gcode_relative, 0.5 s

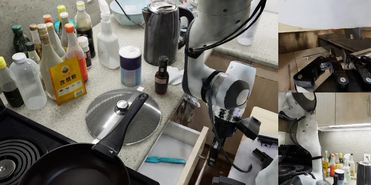R 193 -66 -93, -5 43 -90, 2 90 43, 22. Camera 166 477 669, 37 -64 -68, -86 -50 0

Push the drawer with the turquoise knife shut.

G91 G1 X66.8 Y4.4 Z-1.4 A-1.1 B-10.7 C-4.9 S22.2
